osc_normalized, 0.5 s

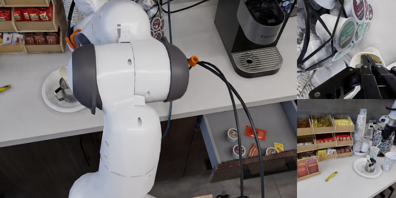R 660 -23 195, 30 -18 -94, -88 33 -35, 4. Camera -212 -27 1107, 55 -8 -83, -14 -99 0

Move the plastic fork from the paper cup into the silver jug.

[-0.176, 0.177, 0.483, -0.016, 0.078, -0.261, 0.99]
